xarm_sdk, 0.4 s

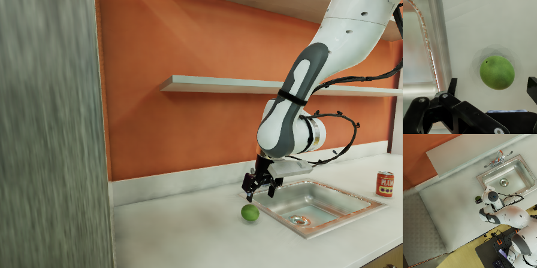R 514 46 87, 23 1 -97, 0 100 1, 83. Camera -12 489 396, 91 -40 -12, -40 -92 -2
arm.set_servo_cartesian([514.0, 45.9, 86.5, 179.7, 13.3, 179.9])
arm.set_gripper_position(843)

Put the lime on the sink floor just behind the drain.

arm.set_servo_cartesian([523.2, 60.9, 86.9, 179.9, 15.0, 180.1])
arm.set_gripper_position(846)
